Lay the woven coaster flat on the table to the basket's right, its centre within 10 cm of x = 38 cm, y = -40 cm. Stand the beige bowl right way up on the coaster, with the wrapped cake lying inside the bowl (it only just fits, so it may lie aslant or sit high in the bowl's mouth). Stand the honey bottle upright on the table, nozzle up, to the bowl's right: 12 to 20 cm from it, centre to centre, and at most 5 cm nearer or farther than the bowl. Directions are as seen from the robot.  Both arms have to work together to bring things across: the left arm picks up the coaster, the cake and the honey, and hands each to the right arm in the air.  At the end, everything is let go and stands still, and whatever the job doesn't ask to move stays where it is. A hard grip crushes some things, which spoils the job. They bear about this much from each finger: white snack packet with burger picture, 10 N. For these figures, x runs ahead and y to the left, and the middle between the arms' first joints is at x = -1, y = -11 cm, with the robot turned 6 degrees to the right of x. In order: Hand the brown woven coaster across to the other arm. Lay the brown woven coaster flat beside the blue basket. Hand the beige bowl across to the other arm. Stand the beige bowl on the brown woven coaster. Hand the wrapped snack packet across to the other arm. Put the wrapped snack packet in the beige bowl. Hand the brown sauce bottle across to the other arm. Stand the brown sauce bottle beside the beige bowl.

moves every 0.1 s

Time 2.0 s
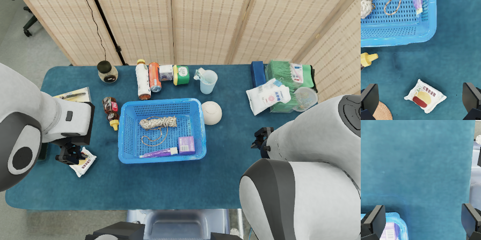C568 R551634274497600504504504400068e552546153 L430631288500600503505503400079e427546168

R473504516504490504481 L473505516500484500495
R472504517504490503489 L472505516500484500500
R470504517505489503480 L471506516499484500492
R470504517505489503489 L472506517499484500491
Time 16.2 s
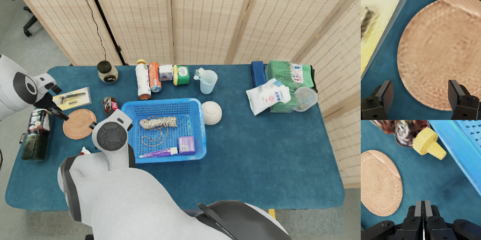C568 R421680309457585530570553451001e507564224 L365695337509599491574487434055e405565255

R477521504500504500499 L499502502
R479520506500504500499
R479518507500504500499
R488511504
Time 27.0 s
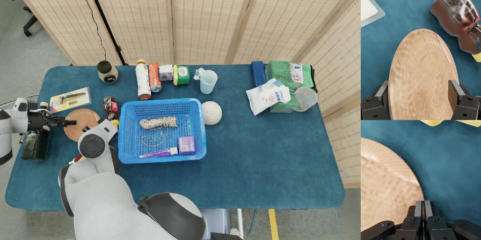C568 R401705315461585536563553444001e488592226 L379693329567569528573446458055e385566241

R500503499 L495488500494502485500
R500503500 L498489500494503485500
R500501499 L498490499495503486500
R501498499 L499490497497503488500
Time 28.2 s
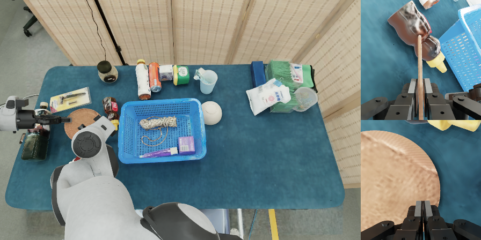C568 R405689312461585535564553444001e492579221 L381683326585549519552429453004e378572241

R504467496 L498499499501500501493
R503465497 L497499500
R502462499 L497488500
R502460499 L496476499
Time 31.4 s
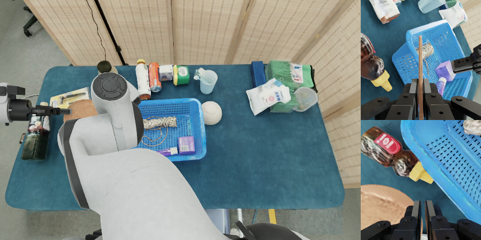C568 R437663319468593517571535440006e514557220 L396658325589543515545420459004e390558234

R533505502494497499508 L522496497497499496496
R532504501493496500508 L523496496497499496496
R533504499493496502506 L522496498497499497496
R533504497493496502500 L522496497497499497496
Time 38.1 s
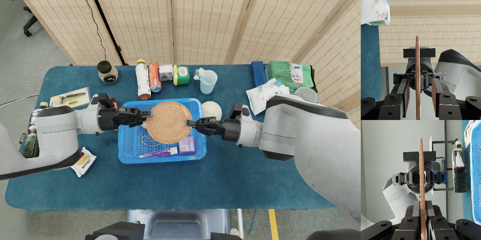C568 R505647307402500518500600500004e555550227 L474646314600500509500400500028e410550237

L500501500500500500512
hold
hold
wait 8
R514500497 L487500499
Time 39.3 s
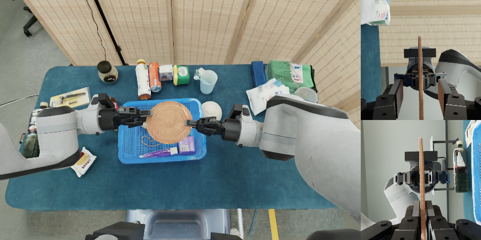C568 R505647307402500517500600500004e555550227 L474646314600500509500400500036e410551237

R528499495500500499496 L473500498
R536495493500500497496 L472497498501501502500
R532491492499500495496 L483496500502503504500
R525486492498499492496 L506493505504506509500
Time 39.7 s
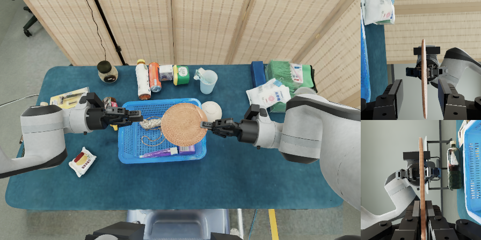C568 R519644305402505517505600499004e559548223 L465646314600504506505400497036e409550235

R526486492498500490496 L516491508506507512500
R528488491498500489496 L525490510507508515509
R528492490498500490496 L527491510507509515509
R527501490498500489496 L527493511507509515506
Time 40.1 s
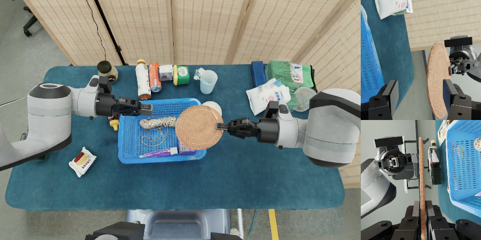C568 R530640301404521517521598497004e561543211 L476642318597525495524404484045e417547232

R528507491498500489496 L526495511507508515500
R529512491497500489496 L526501510507508515509
R529513491497500489496 L527504510506509515509
R530514491498501488496 L527510511506509515515
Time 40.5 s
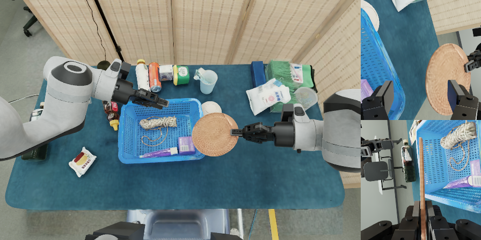C568 R545646297409539516539592493004e562542207 L488643323586550486543416467057e424546233

R529513491498500489496 L526512513507508515509
R528513490498500489496 L526514512507508515505
R529515491498500489496 L527512512507508515500
R526517493498501489496 L526512512507509515500
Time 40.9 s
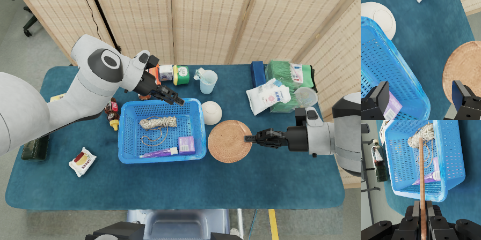C568 R555652294416552515551585491004e563542205 L498648327573567483554429454062e427548237

R524519493498500491496 L526513512507509515500
R521524493499500492496 L526513512507508515500
R520528494499500492496 L526512513507508515500
R519530495499500492496 L525512513507508515500
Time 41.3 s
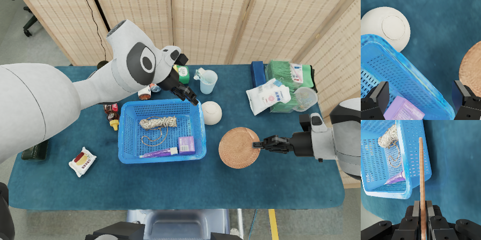C568 R564662291423563514562578489004e564542207 L510654332554582483560448439062e432552244

R518528495499500493496 L525512514507508515500
R518528496499500494496 L524515513507508515500
R517529496499500494496 L523517512507507514500
R511527498499500496496 L522521512506506513500
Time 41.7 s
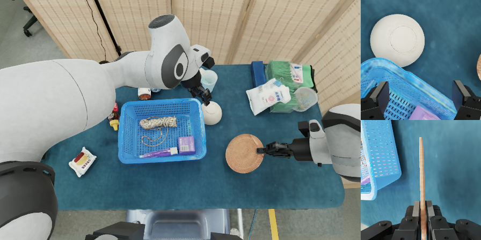C568 R571673289429569512568572488004e565545214 L520661337534593487560468427062e440558251

R507525499499500497496 L520523511506506512500
R503521501 L518523511505506511500
R502520502 L517521510505505511500
R505519501501501502527 L514517509504504509500
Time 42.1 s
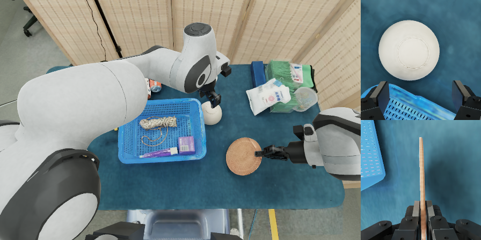C568 R573682288430571511569571488005e566548221 L528671340517598492557483420062e449566257

R511521500501501504527 L513515508504504508500
R514522499501500504524 L510513507503504507500
R513522501501500502515 L509512506503503507500
R509521502501500500508 L509509505503502505500
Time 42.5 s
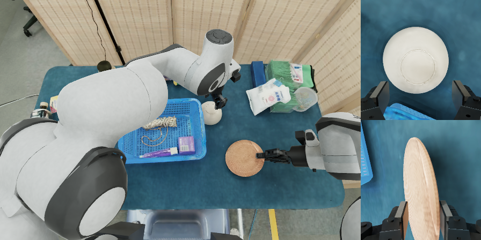C568 R578691287428568512567573488030e569554230 L533677343507600496553493416062e456572259

R508521501 L507507504502501504500
R509523500 L505505504502501503500
R509523500 L505506504502502503500
R516508499 L506507503502502504500
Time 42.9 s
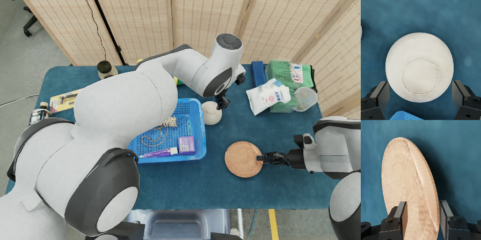C568 R582700287428568512567573488032e572558236 L535680344502600499551498414062e459575260

R524493498 L506507503501501504500
R522477498 L504503503
R512476498 L501499502
R503481499 L498497501
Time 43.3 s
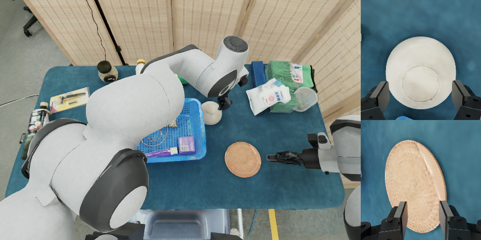C568 R590692286428568513567574489032e574557233 L537682345499600500550500413062e462578261

R501492499 L499498499
R498493499499500501506 L499498499
R495492500499500501506
R495490502
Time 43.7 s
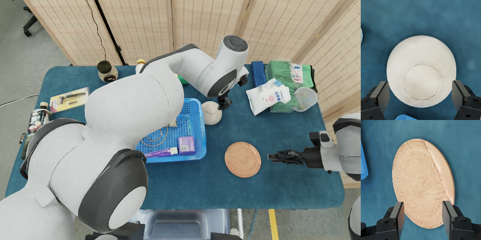C568 R589688286427567512566574488038e574555231 L536681345499600500550500413062e462577261

R496491501
R496494500500500501500
R496494500
R497493501
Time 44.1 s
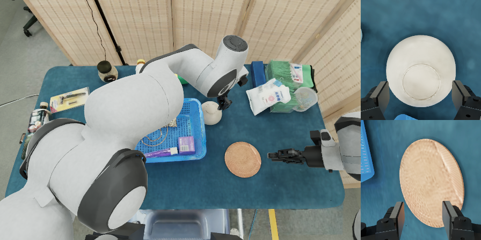C568 R588686286426566512565575489038e573553229 L536681345499600500550500414062e461577261

R497493501
R497496500
hold
hold
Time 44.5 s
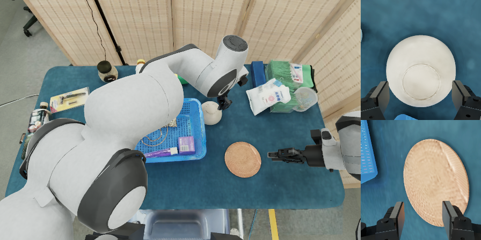C568 R587684286426566512565575489038e572552227 L536681345499600500550500414062e461577261

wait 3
R488494503500499503495
R476487505501498506495
R468484508501498508504
R469485508501499508505
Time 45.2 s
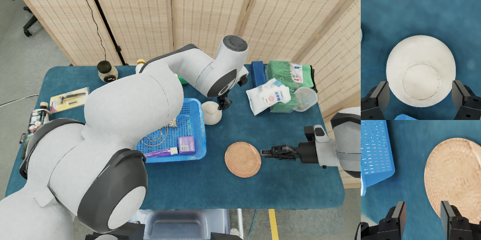C568 R577680289421560510559580491037e571551226 L536681345499600500550500414062e461577261

R469487507501499508500
R469487508501498508495
R468486508500498507500
R468485508500498507500
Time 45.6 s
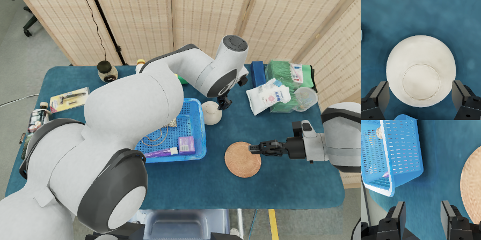C568 R564674292414551508550586493035e569551226 L536681345499600500550500414062e461577261

R469485508501499508500
R468485507501499508500
R469487507501499508500
R468486508501498508500
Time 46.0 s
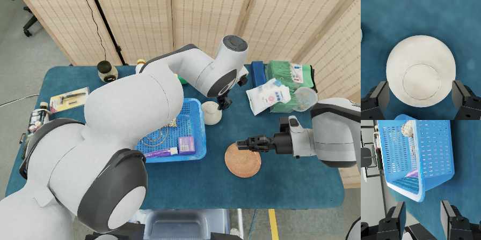C568 R550669294409540506540592495035e567551226 L536681345499600500550500414062e461577261

R468486508501498508500
R470486508500498507500
R469486509500499507500
R469486509501499508500
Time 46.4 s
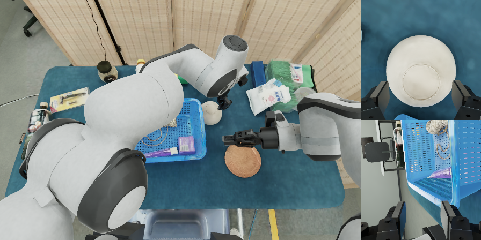C568 R537663297405530504530595496035e565551227 L536681345500600500550500414062e461577261

R469486508501498508500
R469487508501498508500
R469487509501498508500
R469487509500498508500
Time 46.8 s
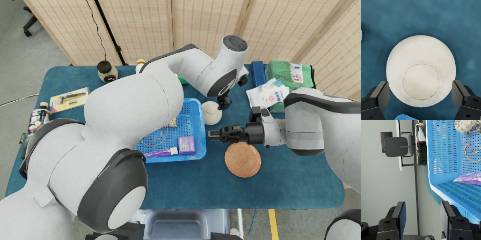C568 R522657300402517500517598498035e562552229 L536681345500600500550500414062e461577261

R470487509500498508500
R470487510501499508500
R482492506501500505500
R485494505500499504500
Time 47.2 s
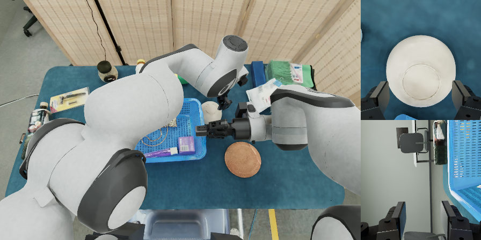C568 R513653303401510499510599499035e561553231 L536681345500600500550500414062e461577261

R486492505500499504500
R481491506501499505500
R488496504
R492496503500500503500
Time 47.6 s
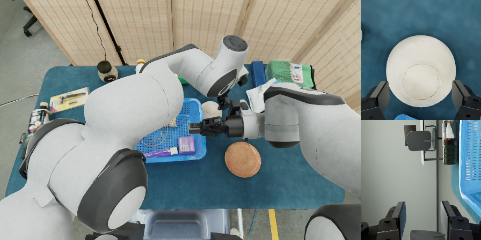C568 R507650304400506498506600499035e559553232 L536681345500600500550500414062e461577261

R493496504
R491495504500499503500
R492496504
R494496503500500502500
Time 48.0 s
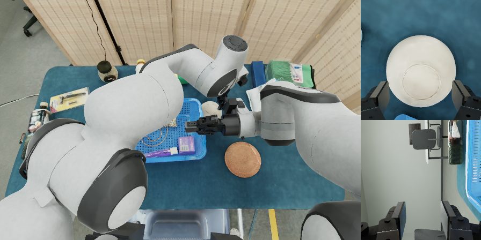C568 R504649305400503497503600499035e559554233 L536681345500600500550500414062e461577261

R494497503501500502500
R493497502501500503500
R494497502
R497499502
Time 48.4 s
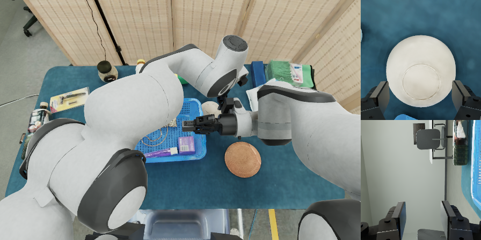C568 R502648305400500496500600500035e559554234 L536681345500600500550500414062e461577261

R500499502
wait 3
R501499494 L498511498
R503500486 L495523496
R504499479 L495527496
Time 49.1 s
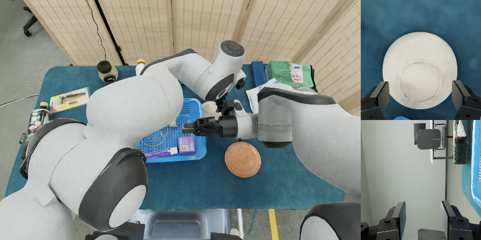C568 R502648302400500497500600500035e559553233 L535687343500600499550500414062e461578261

R504498479 L496523498
R503498482 L499514500
R502499483 L499512501
R503499485 L501508501501500500460
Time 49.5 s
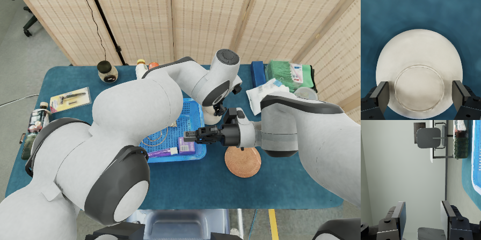C568 R503648295400500497500600500035e559551229 L534693343500600499550500413060e462580262

R503498487 L501503501501500500460
R503498488 L501499501501500500460
R502499488 L500502499500500501460
R502499492 L500503499500500501460
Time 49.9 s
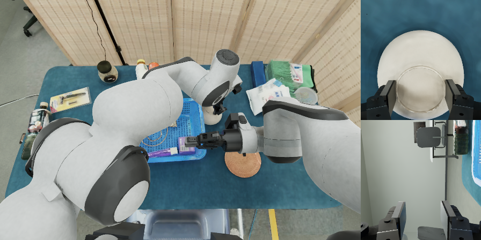C568 R504648291400500497500600500035e559550227 L534693343500600500550500413048e462580262

R501499497 L500503499500500501460
L502495500500500501460
L505488500
L509479500
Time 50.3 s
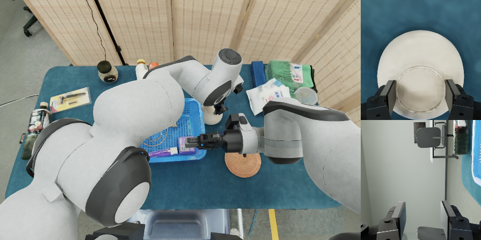C568 R504648291400500497500600500035e559549226 L536690343499600500550501413048e462579262

L510472500
L508471500
L506474501
L505479501
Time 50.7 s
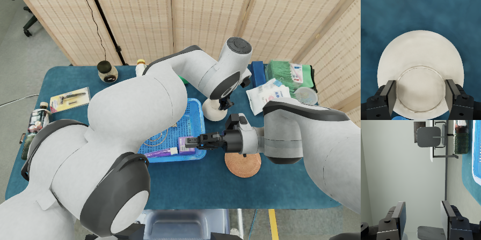C568 R504648291400500497500600500035e559549226 L539680343499600501550501413048e463577260

L505483499
L504486499
L502487500
L501488501
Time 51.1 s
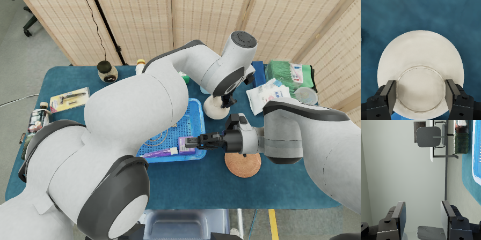C568 R504648291400500497500600500035e559549226 L540675343499600501550501413048e463576259

L502490500
L502490500
L502490500
L502489500
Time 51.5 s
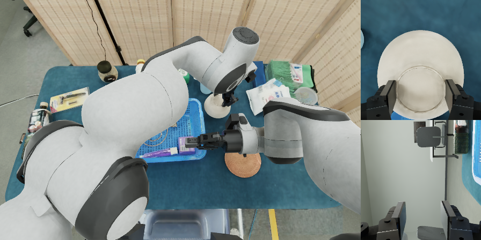C568 R504648291400500497500600500035e559549226 L540672343499600501550501413048e463575258

L501493499
L501496499
hold
L501497501
L501497501
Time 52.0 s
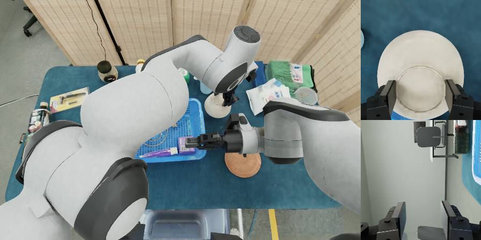C568 R504648291400500497500600500035e559549226 L540671343499600500550501413048e463575258

L501498501
L500499500
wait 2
L493486499496497493490
L487473497493494487490
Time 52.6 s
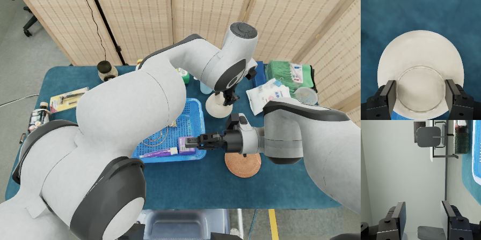C568 R504648291400500497500600500035e559549226 L540668343506600497553494415048e461573258

L484476499495496490490
L484481496495496490490
L490484491492494487490
L476478494491493483490
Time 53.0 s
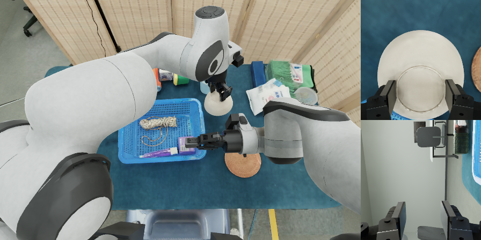C568 R504648291400500497500600500035e559549226 L533658342524596488557476421048e450566256

L467476495492493484490
L474482490492493484490
L478485490492493485490
L475484492492493484490
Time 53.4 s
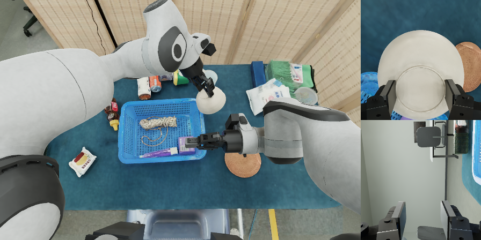C568 R504648291400500497500600500035e559549226 L521650339547586481557453432048e438558251

L472483491492493484490
L473486488492493484490
L474488487492493485490
L473489488491493484490
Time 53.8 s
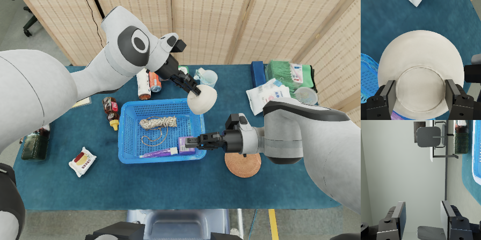C568 R504648291400500497500600500035e559549226 L510644336568570477550433445048e430553246

L472489488491493484490
L472490487492492484490
L473491486492492485490
L474492484492493485490
